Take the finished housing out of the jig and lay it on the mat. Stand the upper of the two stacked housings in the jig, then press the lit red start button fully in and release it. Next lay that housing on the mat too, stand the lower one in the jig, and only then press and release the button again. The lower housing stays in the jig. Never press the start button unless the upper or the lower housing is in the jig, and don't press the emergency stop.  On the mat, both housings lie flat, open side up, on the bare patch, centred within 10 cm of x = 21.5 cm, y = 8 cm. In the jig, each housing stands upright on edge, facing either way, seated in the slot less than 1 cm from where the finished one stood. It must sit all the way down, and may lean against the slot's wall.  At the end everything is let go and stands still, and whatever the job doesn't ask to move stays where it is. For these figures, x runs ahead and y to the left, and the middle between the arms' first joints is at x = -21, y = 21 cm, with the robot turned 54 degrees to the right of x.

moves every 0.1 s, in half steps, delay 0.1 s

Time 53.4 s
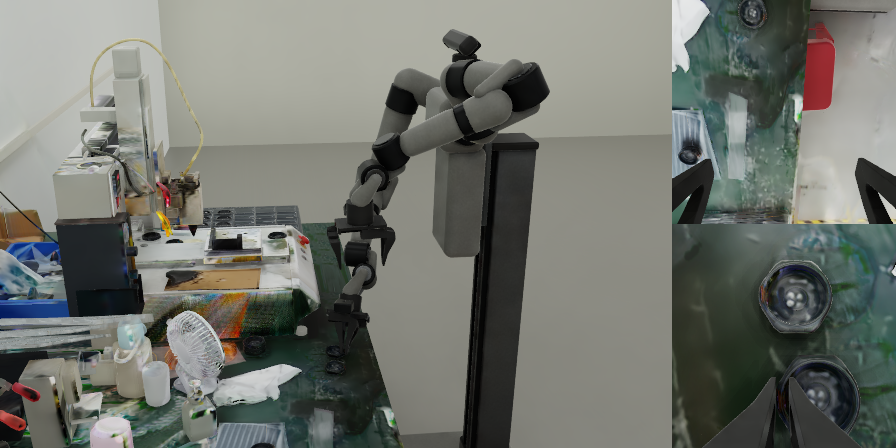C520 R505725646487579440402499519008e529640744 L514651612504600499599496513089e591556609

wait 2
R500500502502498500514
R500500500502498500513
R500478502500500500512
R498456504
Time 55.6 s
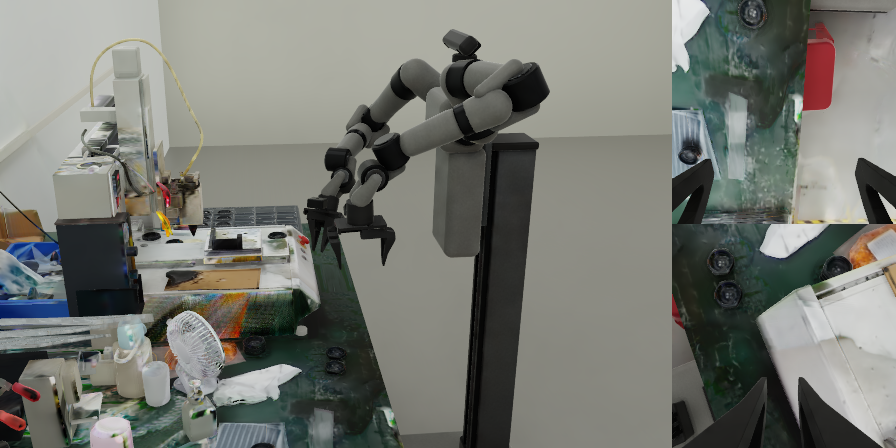C520 R485672695478580444405496531020e529608793 L514651612504600499599496513089e591556609

R475480566502512500500
R481488568502512500500
R477488570500512502500
R475490570500512502500
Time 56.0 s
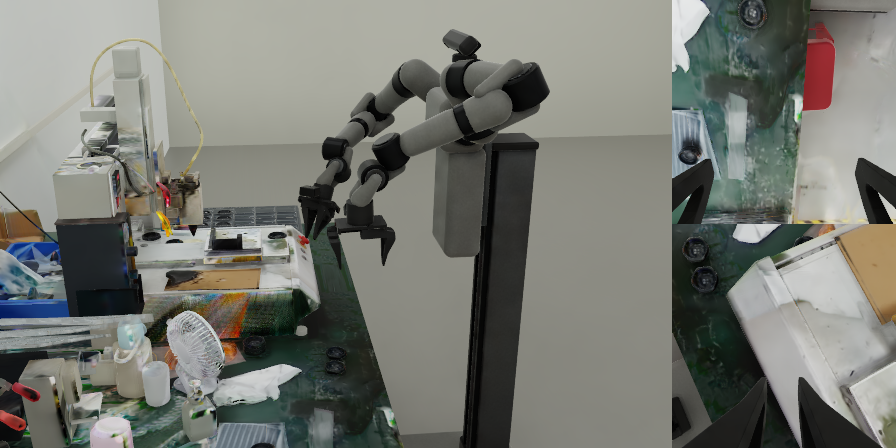C520 R481670708473580447408495539020e534601800 L514651612504600499599496513089e591556609

R479496570502514500500
R479498568502514500500
R481500566502514500500e522458518
R479504568502516500500e520460516
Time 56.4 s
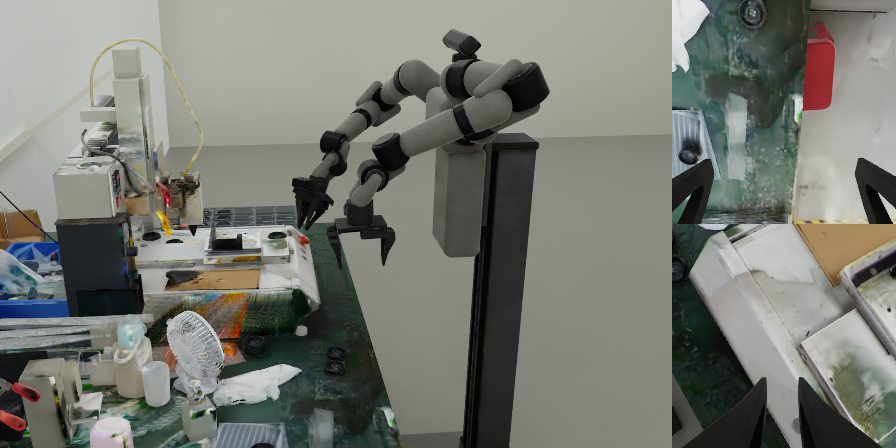C520 R477669720468580449412495547020e539594804 L514651612504600499599496513089e591556609

R475504572504518502500
R472506578504518502500
R472504576502518502500
R474508576504518502500
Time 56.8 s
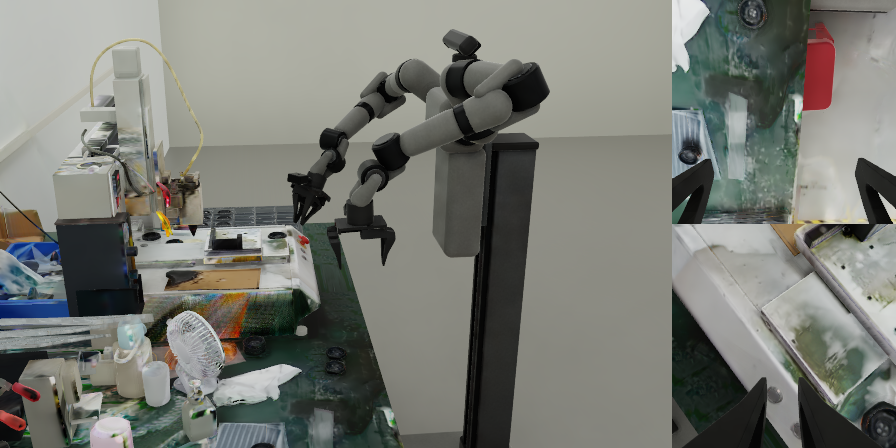C520 R472669732462580454417492555020e542589807 L514651612504600499599496513089e591556609

R478510574504518500500
R477508572502518502500
R483504549502512502500
R488510541502510500500
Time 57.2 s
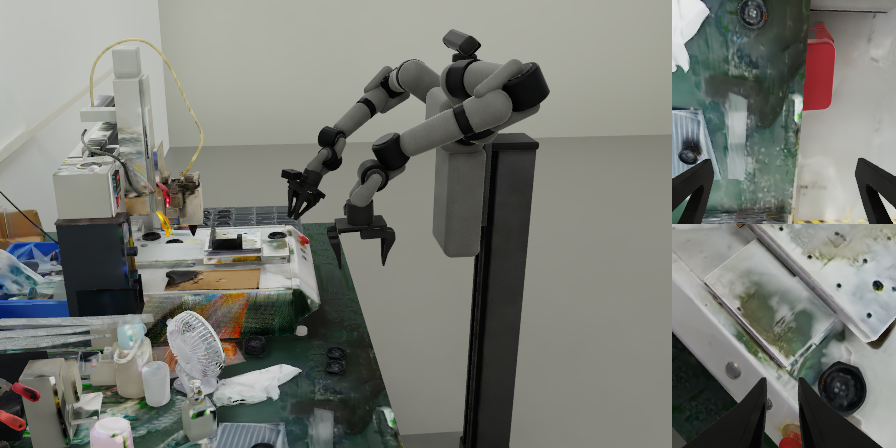C520 R468671744457580459423490563020e545586808 L514651612504600499599496513089e591556609

R486514539500510500500
R484516541500510500500
R491510527502508500500
R493514511
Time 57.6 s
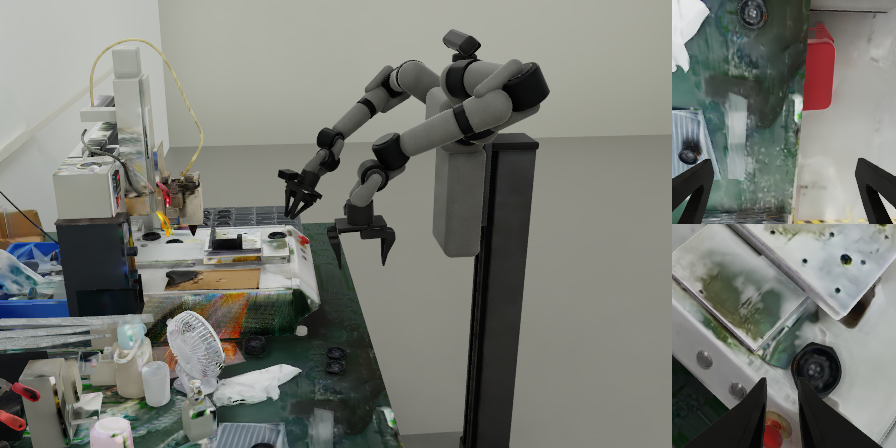C520 R466673750454581462426490567020e546586808 L514651612504600499599496513089e591556609

R494518503
R493522505
R494516501
R492512503
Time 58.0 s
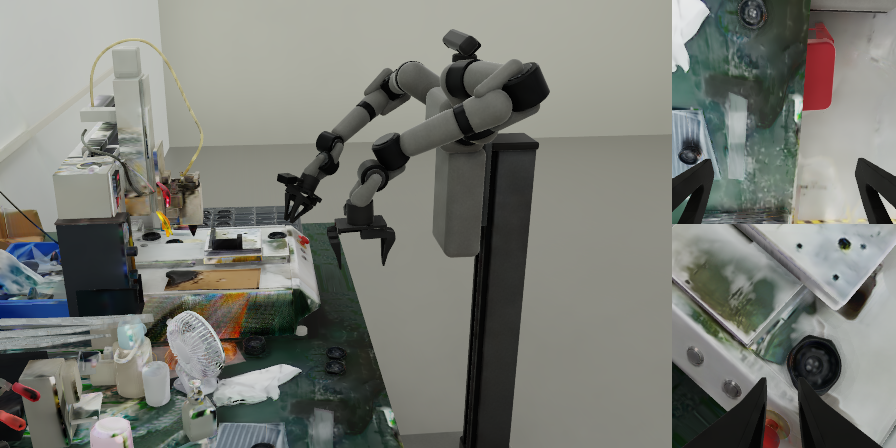C520 R465677751454581463427490568020e545588808 L514651612504600499599496513089e591556609

R494512501
R494512501
R496512502
R494510503
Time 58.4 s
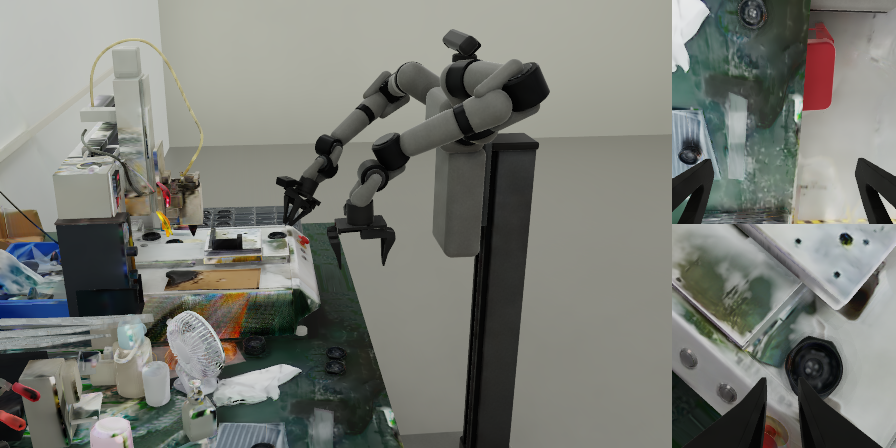C520 R465679751454581463427490568020e544590808 L514651612504600499599496513089e591556609

R494506503
R496502502
hold
hold
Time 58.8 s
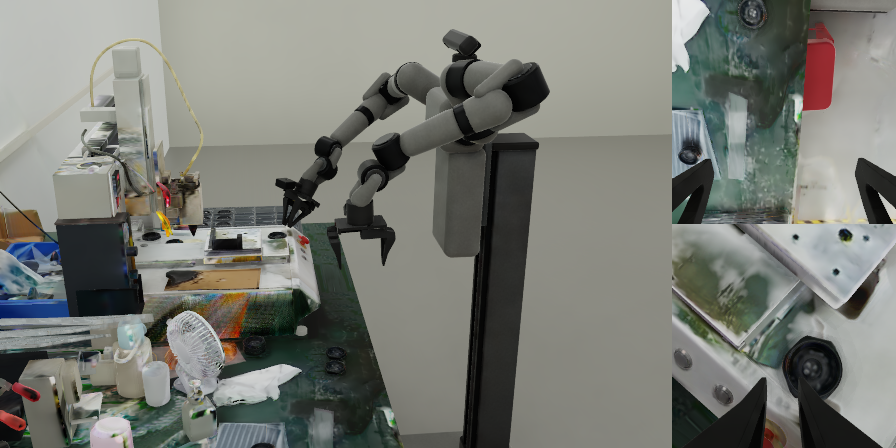C520 R464679751454581463427490568020e544591807 L514651612504600499599496513089e591556609

R494504499500508502500
R490510497502516502500
R484518494502524500500
R483522492504530500500
R483524490504528500500
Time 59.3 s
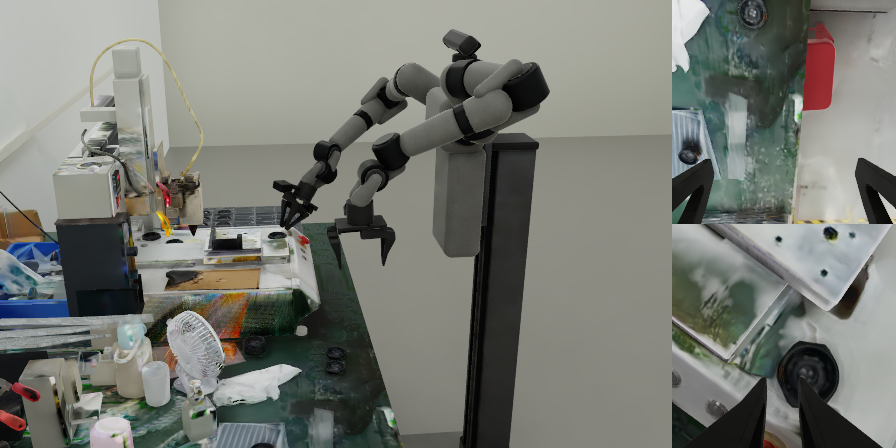C520 R461682750447580472439487578020e542596806 L514651612504600499599496513089e591556609

R487526487502522500500
R489526493500512500500
R490524497
R494518499
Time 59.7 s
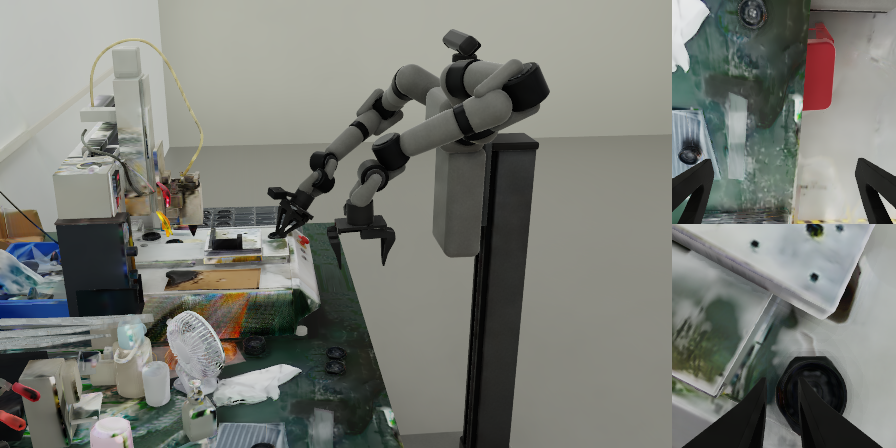C520 R459686748445580478447486583020e539602804 L514651612504600499599496513089e591556609

R494512499
R498508498500500500496
R500508502
R500506502500500500493
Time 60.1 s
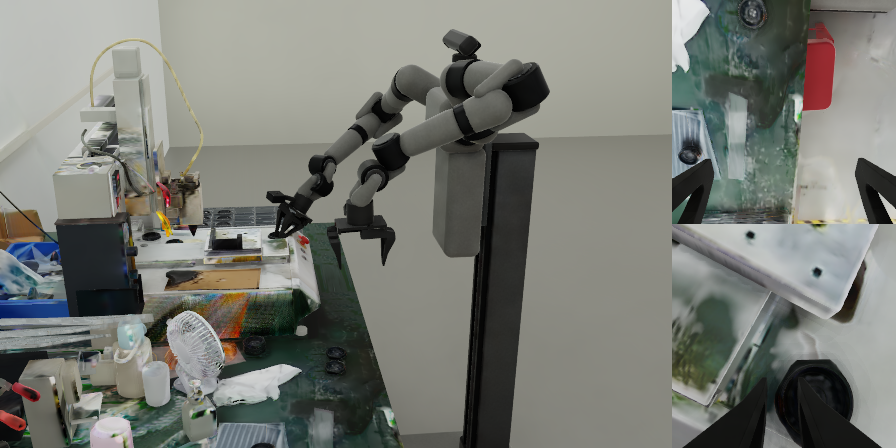C520 R458688748445580478447486583016e539604803 L514651612504600499599496513089e591556609

R498506502
R498504500500500500495
hold
hold
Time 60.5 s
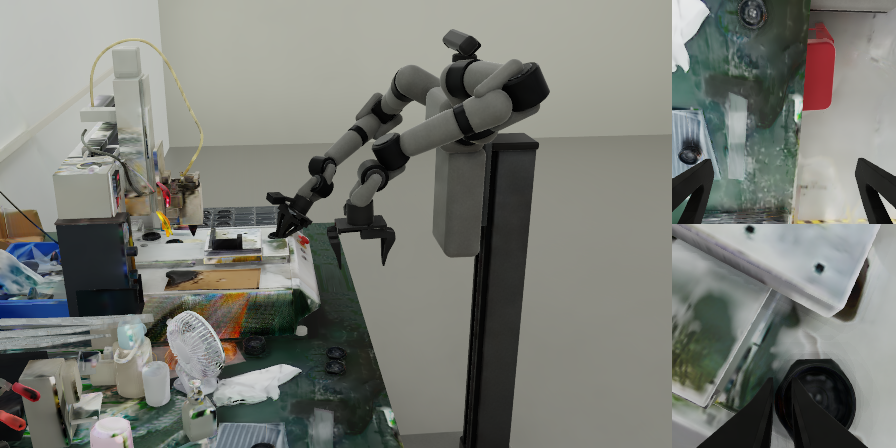C520 R458689748445580478447486583010e539605803 L514651612504600499599496513089e591556609

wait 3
R500502502
hold
hold
Re506510503
Re506510503
R508504499
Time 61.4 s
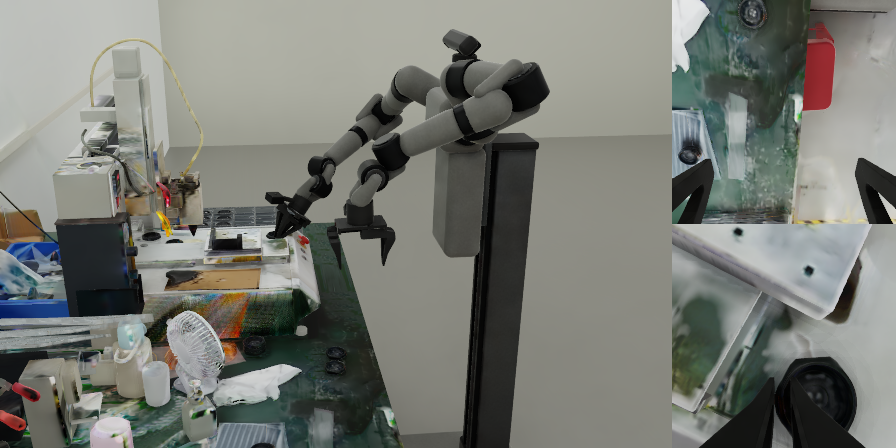C520 R456689750444580479448485584010e539605803 L514651612504600499599496513089e591556609

R507500493
R504500496500500498490
R502500498500500498490
R500500502500500500492
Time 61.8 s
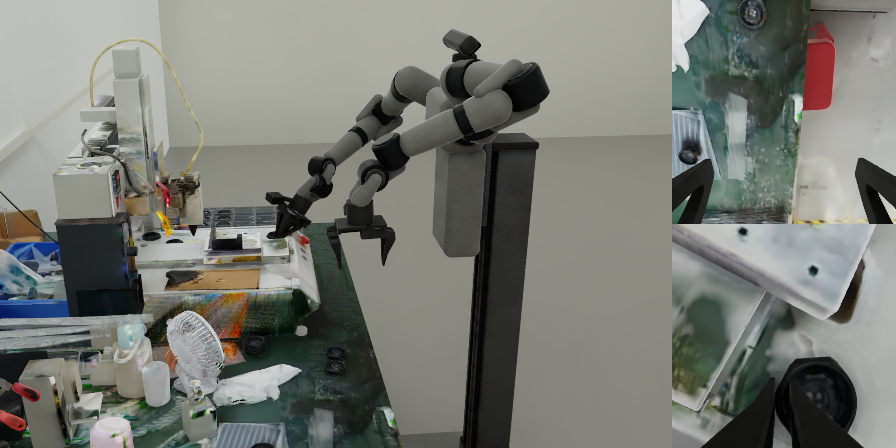C520 R457689749444580478447486583009e539606803 L514651612504600499599496513089e591556609

R500500502500502500492
R500500500500500500492
R500480500
R502462500
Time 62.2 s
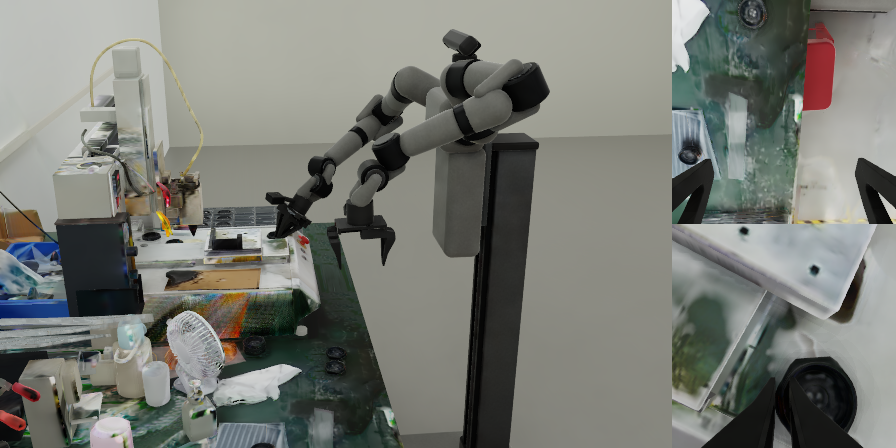C520 R458689748445581478446486583009e539605803 L514651612504600499599496513089e591556609

R502444502
R495432506
R495454508
R493478505
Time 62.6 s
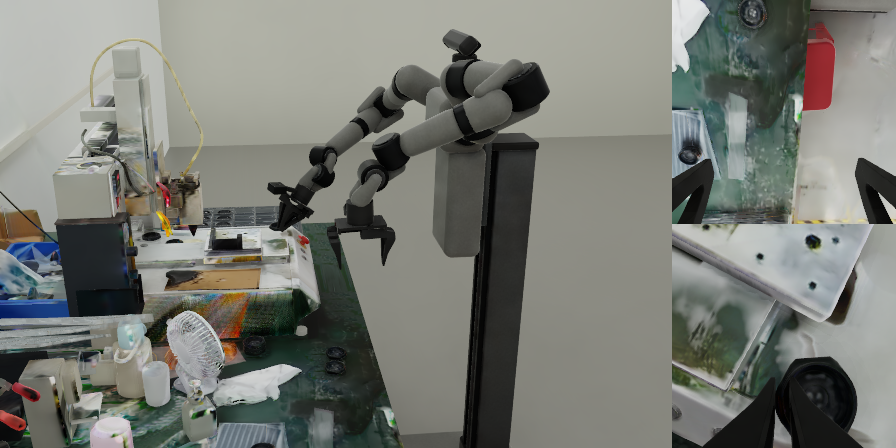C520 R459679748445580477446487583009e540600805 L514651612504600499599496513089e591556609

R496494504
R496496502
R496496502
R496496502
R498496502
hold
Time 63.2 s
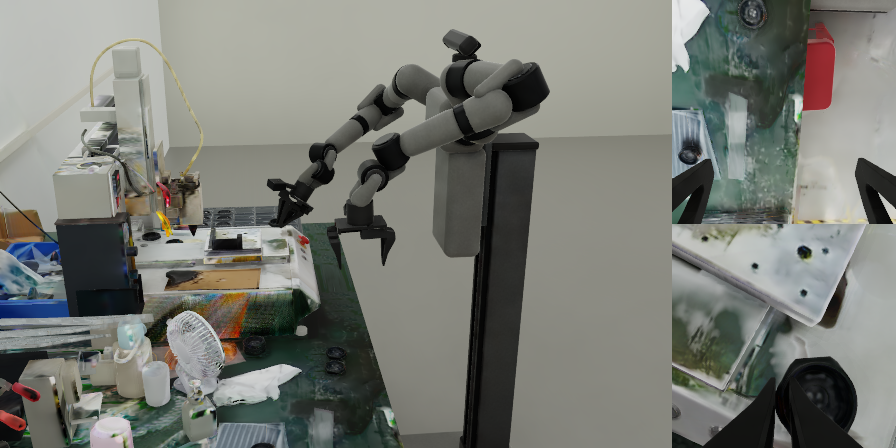C520 R459679748445580478446486583009e540599805 L514651612504600499599496513089e591556609

hold
R491488491488504497492
R484478480479508492492
R471466473469510491492
R467462472467510491492
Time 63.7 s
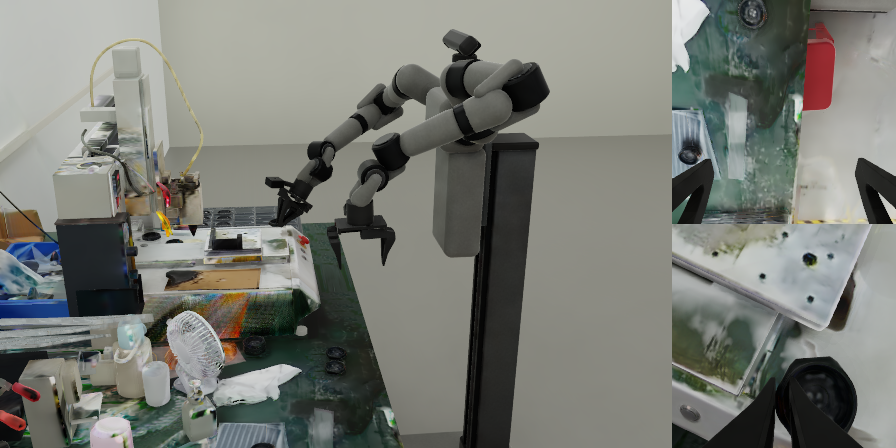C520 R457676745448580470450500587009e540599805 L514651612504600499599496513089e591556609

R469464469465510490492
R471464467465510488492
R469464467463510488492
R467462467465510488492
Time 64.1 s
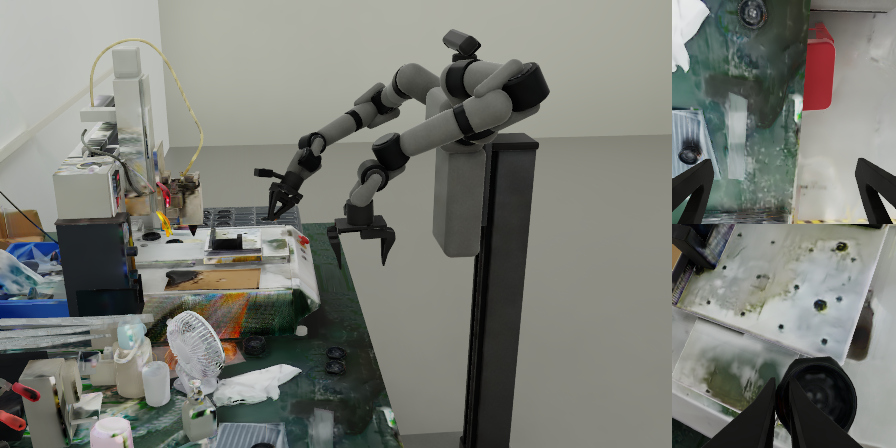C520 R451668738453574453459529586009e537599804 L514651612504600499599496513089e591556609

R469468469465510488492
R471470467465510488492e483500488
R471476469465510488492e481502486
R467474468465510488492
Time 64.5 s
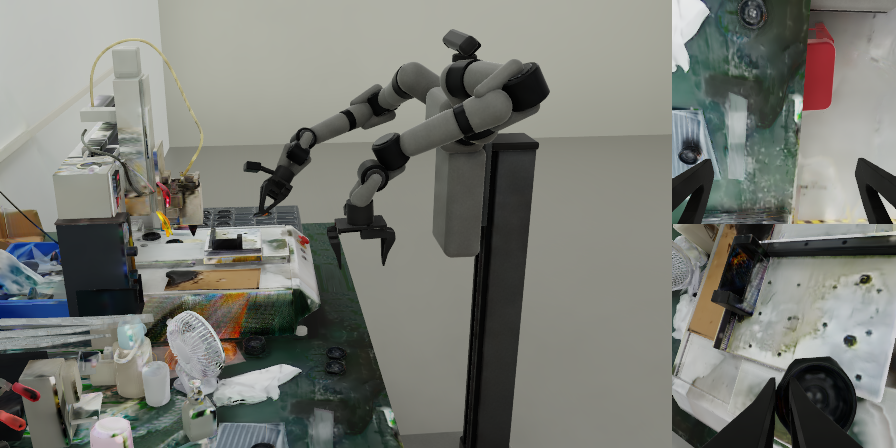C520 R447664733455567441467549581009e535601802 L514651612504600499599496513089e591556609

R465478466463510490492
R465482468463510490492
R469492469463510488492
R473502469463510484492
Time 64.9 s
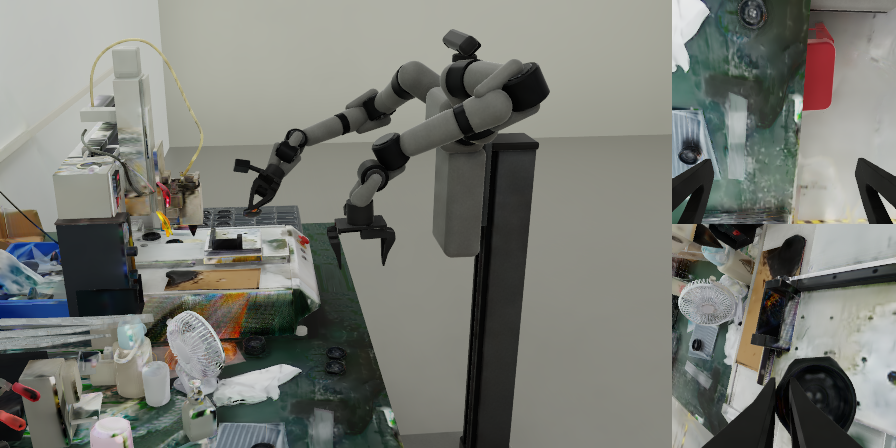C520 R440659726455554429477570568009e531604798 L514651612504600499599496513089e591556609

R471502469463510486492
R469498469463510486492
R469498469463510486492
R469498469463510486492
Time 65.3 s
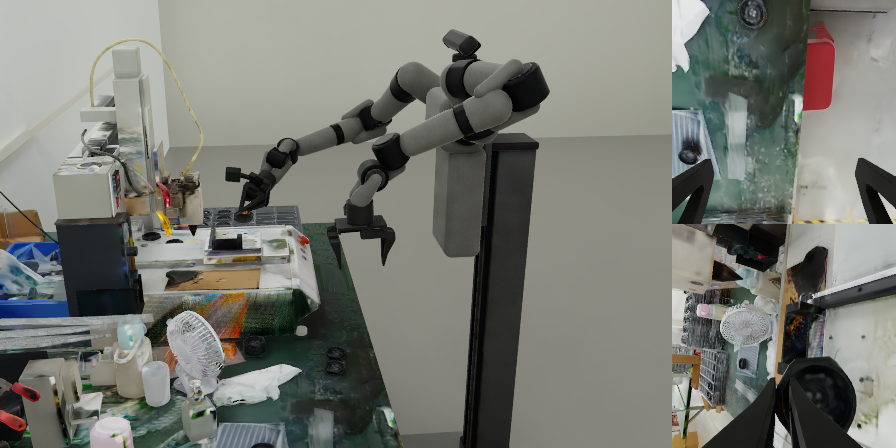C520 R434659721454540421489586549009e528611793 L514651612504600499599496513089e591556609

R471500469463510488492
R471500469463510488492
R471500469463510486492
R473498471467508489492
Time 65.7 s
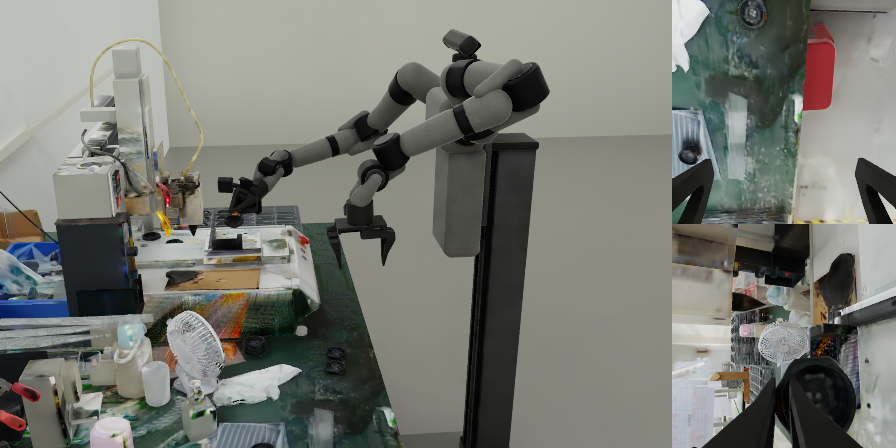C520 R428659716451524416500596527009e525617787 L514651612504600499599496513089e591556609

R482498480479506494492
R492502479488502497492
R496504481494502497492
R496504481e504526482
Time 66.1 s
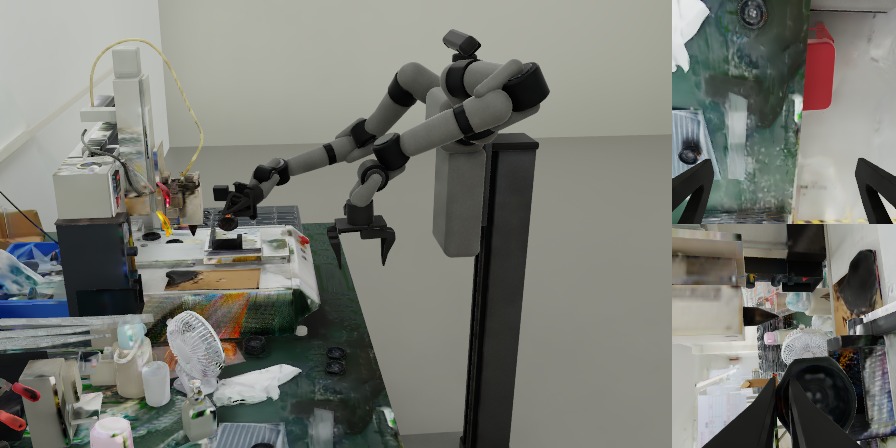C520 R426659711450517415504598517009e523621782 L514651612504600499599496513089e591556609

R498502484e506528484
R502508484498500500492
R506508481
R501506486498500500492
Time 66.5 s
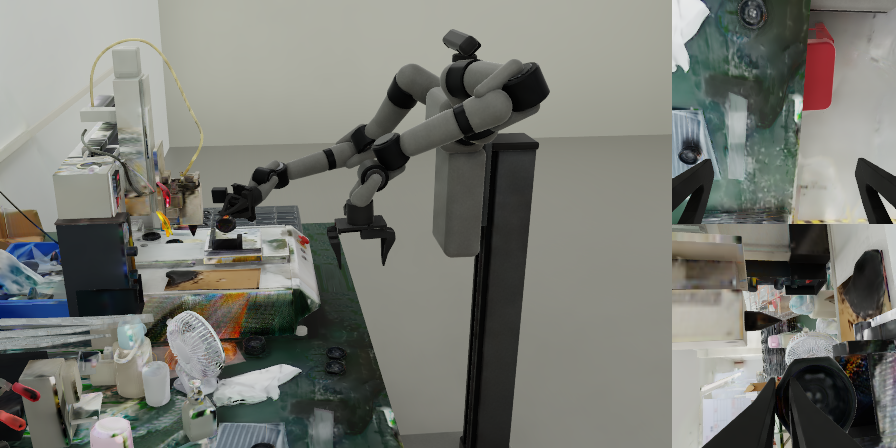C520 R425658709449516416504599516009e523624780 L514651612504600499599496513089e591556609

R499506488
R499506490
R501506494e503516490
R500506500e505514492
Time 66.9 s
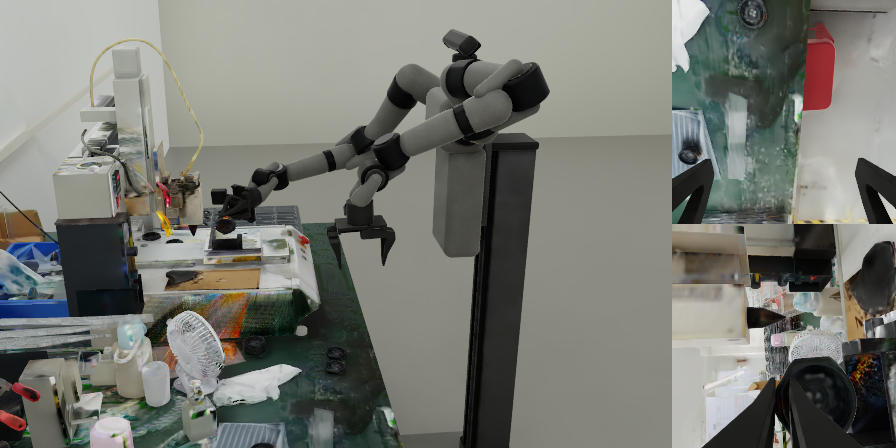C520 R425659707449515415504599515009e523625778 L514651612504600499599496513089e591556609

R502506500
R502500496
R502500496
hold
hold
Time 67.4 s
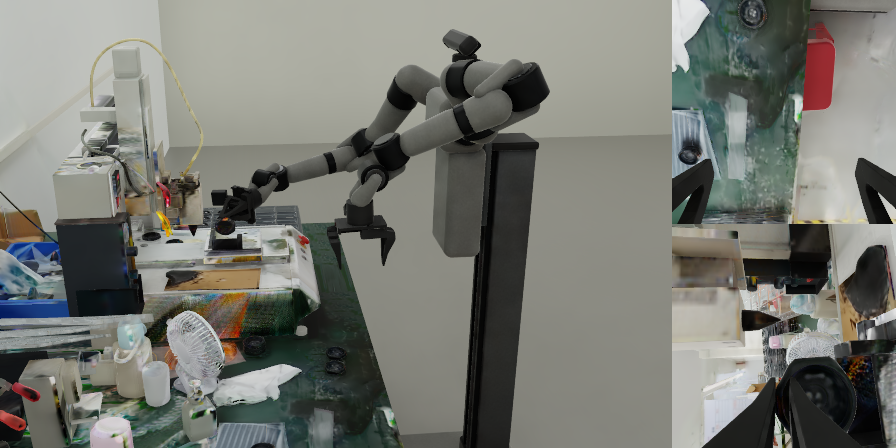C520 R425659708448515416505599515009e524626778 L514651612504600499599496513089e591556609

hold
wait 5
R500504496
R501506494498500500492
R501508494
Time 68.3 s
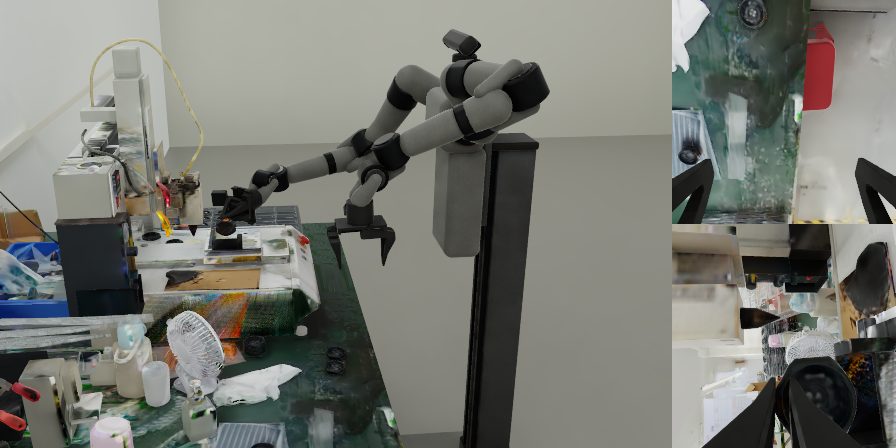C520 R425659706449515415504599515009e524627777 L514651612504600499599496513089e591556609

R500508496
R500512498
R502514498
R502516498
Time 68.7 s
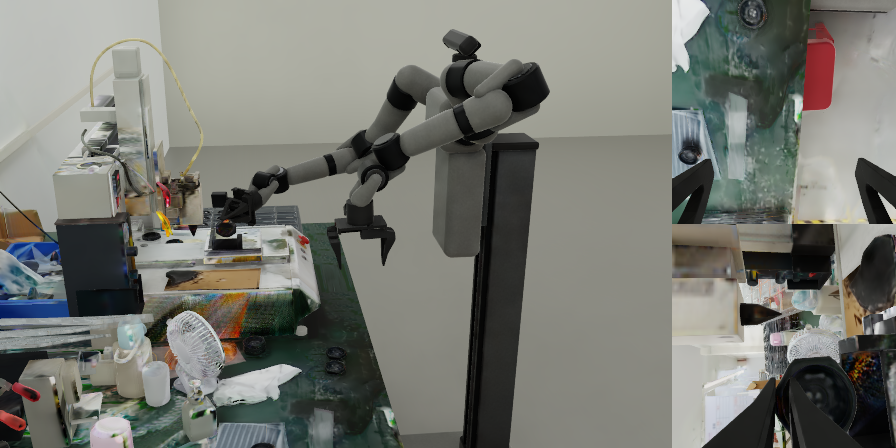C520 R426661705449514415504599514009e524628776 L514651612504600499599496513089e591556609

R500514500e505514490
R498514502e503514490
R498514502
R500514500
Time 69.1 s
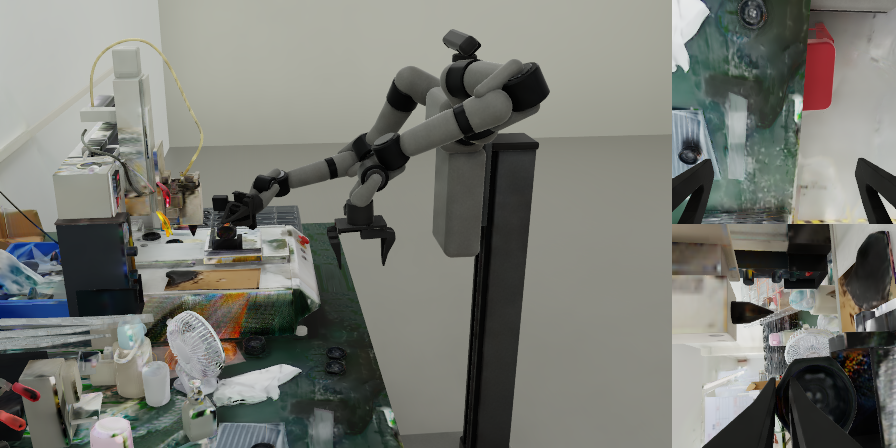C520 R426662704449515415504599515008e524629775 L514651612504600499599496513089e591556609

R500512502
R500512502
R500514504
R500516504
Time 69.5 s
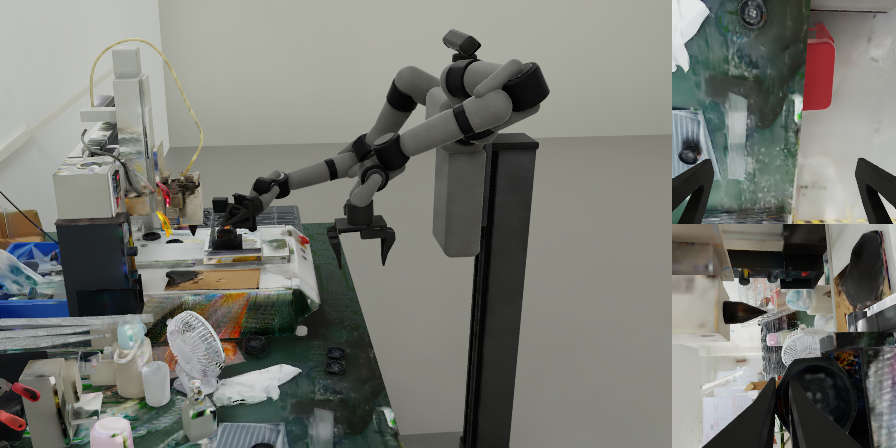C520 R426664704449515415504599515008e524630775 L514651612504600499599496513089e591556609

R500516504
R500516504
R500514504
R498514504
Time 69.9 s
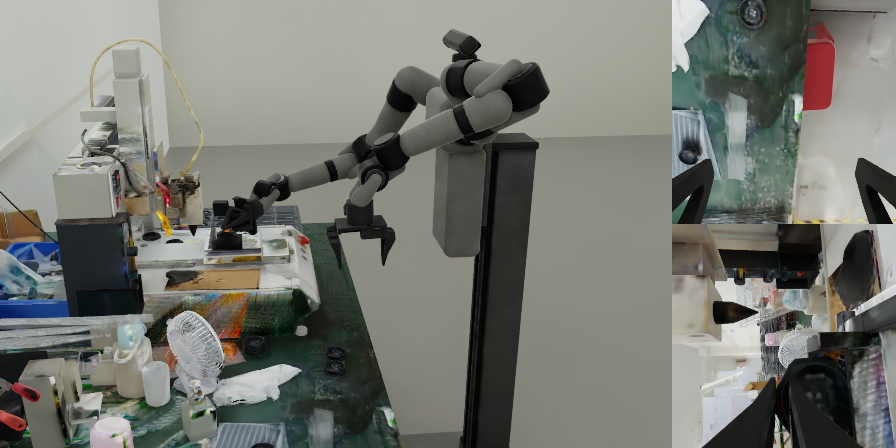C520 R426667704449514415504599514008e524630774 L514651612504600499599496513089e591556609

R498516504
R500512504
R500512502
R500512504
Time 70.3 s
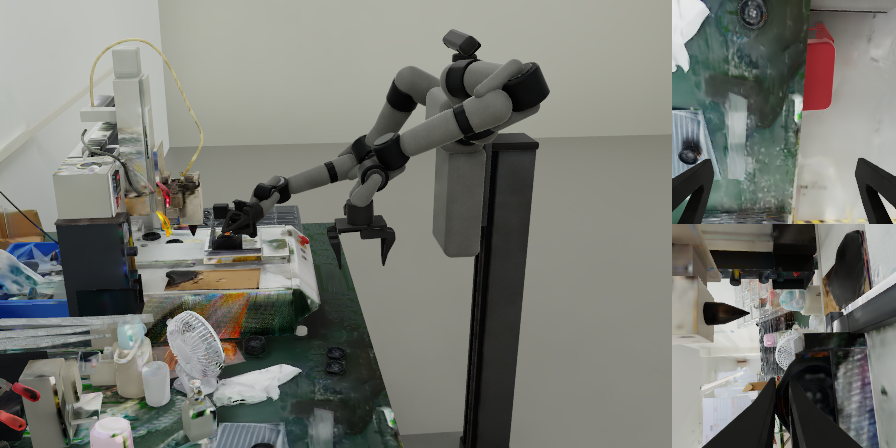C520 R426668705449514415504599514008e524630773 L514651612504600499599496513089e591556609

R498512504
R500512502
R500510504
R502510502
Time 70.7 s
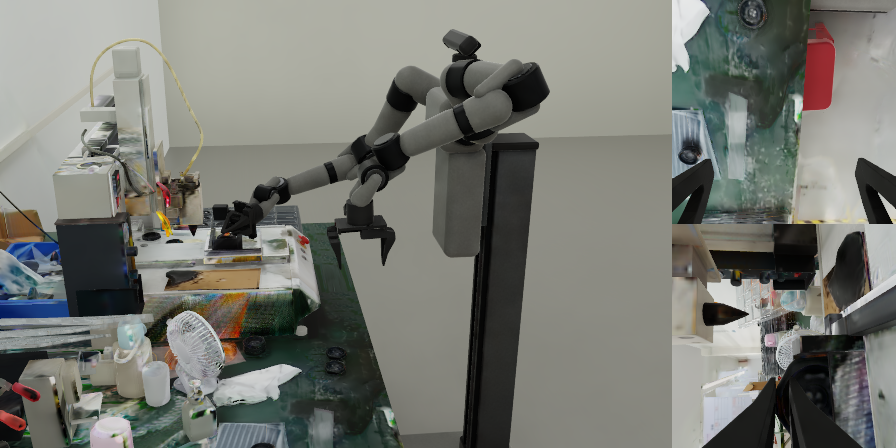C520 R426669705449513415503599514008e523630773 L514651612504600499599496513089e591556609

R502510504
R502510502
R500508502
R502508502
R502508502
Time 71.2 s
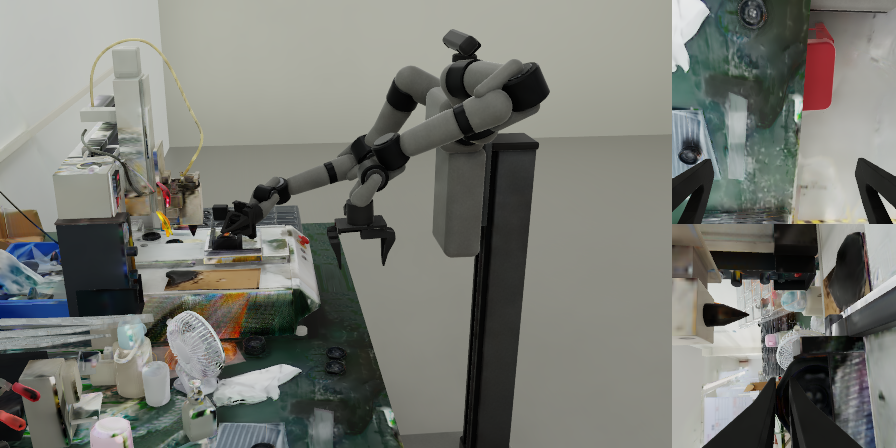C520 R425669705449513415504599513008e523630773 L514651612504600499599496513089e591556609

R502508502
R502506502502500498517
R502506502502500498517
R510502517502500498515
R515486530
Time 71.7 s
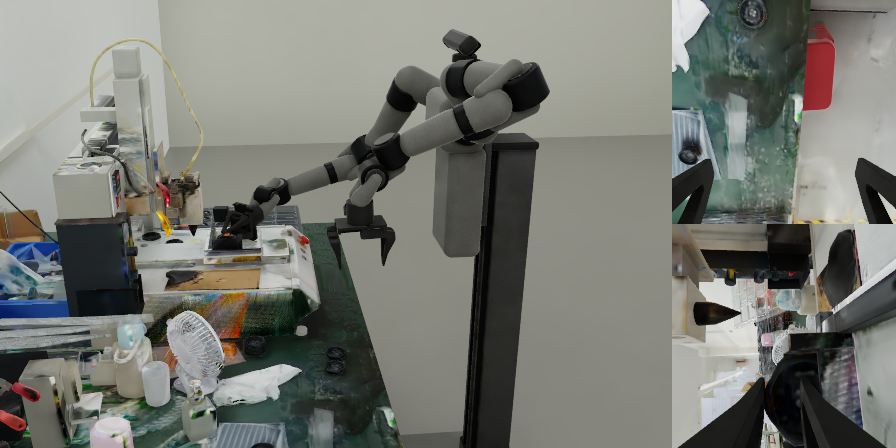C520 R427670706449516415505599515024e525630776 L514651612504600499599496513089e591556609

R527486549502500502500
R532482560506500503500
R534484566514500505500
R533486568519498508500
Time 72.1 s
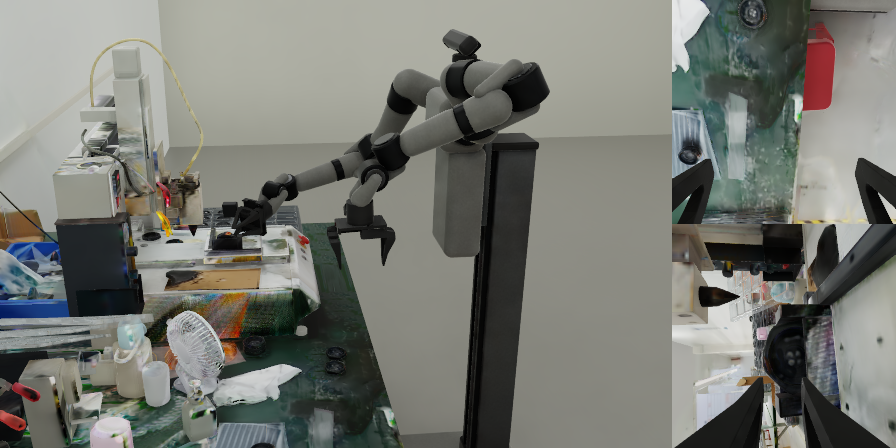C520 R434670715450520416504598521024e531630784 L514651612504600499599496513089e591556609

R534488566521498508476
R531486568521498508476
R534486566521498508488
R534486566521498510500
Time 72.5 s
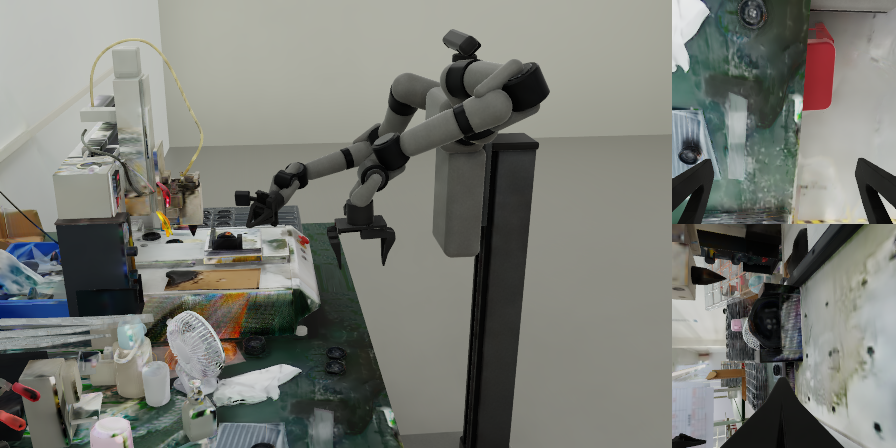C520 R443670729451532419498593538000e539623796 L514651612504600499599496513089e591556609

R536486564521498510500
R536488564523498508500
R536488562523496508500
R536488562523496510500
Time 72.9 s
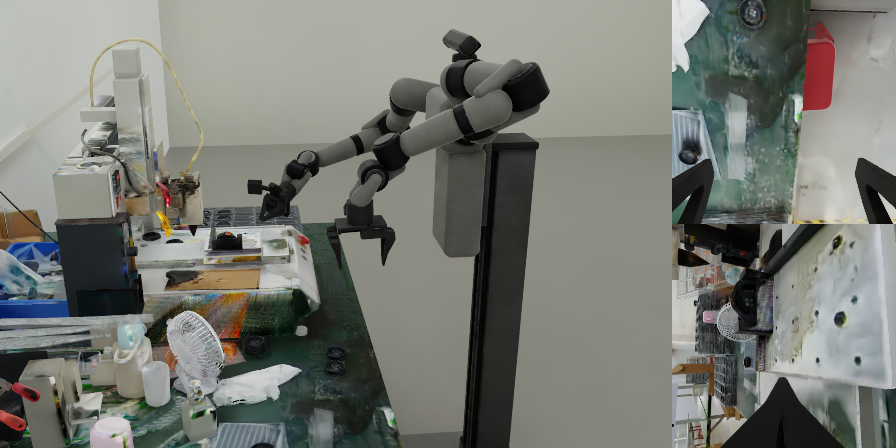C520 R449670740451542424495586551000e545615805 L514651612504600499599496513089e591556609

R538492560523496510500
R540496556525494509500
R543500555525494509500
R541502554525494511500
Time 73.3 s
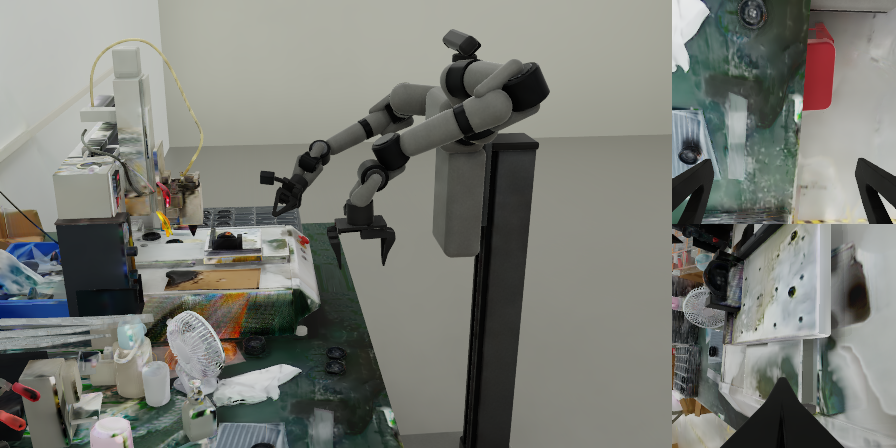C520 R457671753450552431489575565000e550602811 L514651612504600499599496513089e591556609

R545510551527494509500
R545514547529494509500
R548522539529492509500
R548526537529492509500
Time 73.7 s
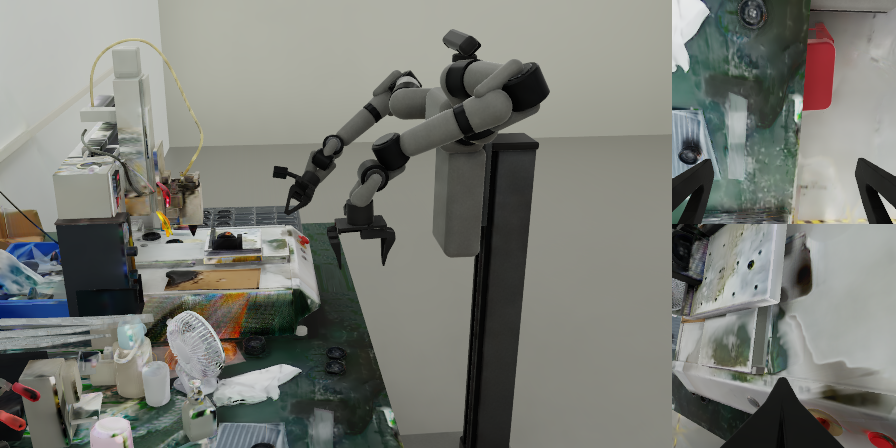C520 R466676764448562442482559579000e552588813 L514651612504600499599496513089e591556609

R547532531529494509500
R544534525529494509500
R525518511516496506500
R521514506512496503500
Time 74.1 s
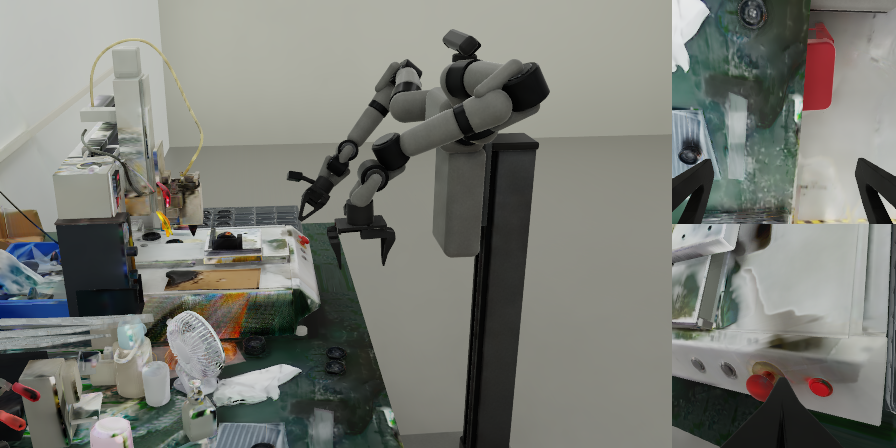C520 R475684771447570452478543588000e553582813 L514651612504600499599496513089e591556609

R519514510515496508500
R523518510515496508500
R520514502508498503500
R501510492504498502500
